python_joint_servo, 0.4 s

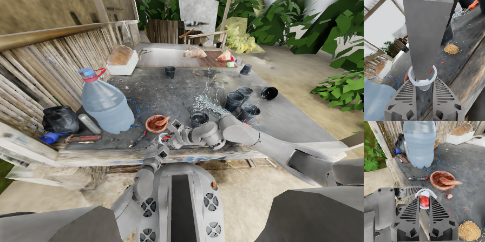R joints -32 -47 -49 -142 70 -61 -31, 370 82 155, 40 58 -71, 82 -57 0, 33. L joints 93 28 28 -136 37 37 6, 390 110 104, 87 -13 -47, -44 -62 -65, 56. Base. Head -5 50. Camera 45 19 699, 64 -7 -76, -7 -100 3
right.servo_j([-0.552, -0.822, -0.847, -2.484, 1.223, -1.066, -0.541])
right.gripper.move(0.033)
left.servo_j([1.630, 0.490, 0.485, -2.382, 0.651, 0.648, 0.113])
left.gripper.move(0.056)
base.move(0.000, 0.000, 0.000)
head.move(-0.080, 0.867)

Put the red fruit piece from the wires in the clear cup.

right.servo_j([-0.518, -0.842, -0.892, -2.481, 1.234, -1.023, -0.560])
right.gripper.move(0.048)
left.gripper.move(0.055)
head.move(-0.080, 0.865)
